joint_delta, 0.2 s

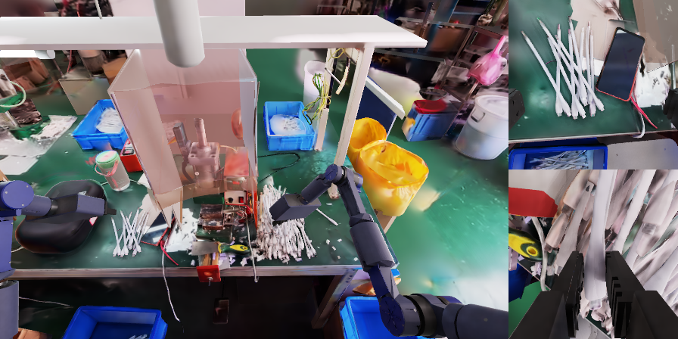R joints -54 101 93 -64 18 90 -19, 586 -90 86, 5 49 -87, 38 -81 -44, 12. L joints 49 90 -94 -96 -12 102 -6, 547 459 202, 50 -21 -84, 0 -97 24, 82. Base. Camera 87 0 793, 74 -2 -67, -2 -100 0

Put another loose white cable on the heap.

R500500500501500499500515 B500500500
